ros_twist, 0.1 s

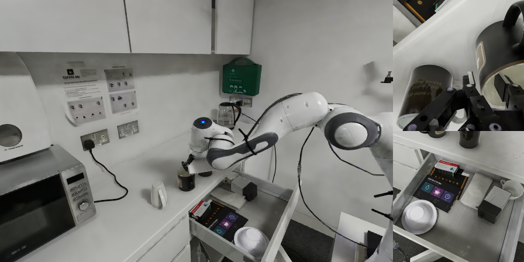R 774 152 78, 36 -22 -91, 54 84 1, 32. Camera 225 763 612, 61 -71 -36, -76 -65 -2

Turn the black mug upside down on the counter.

twist: {linear: {x: -0.053, y: 0.060, z: 0.145}, angular: {x: -0.14, y: -0.25, z: 0.02}}
gripper: {position: 0.036}
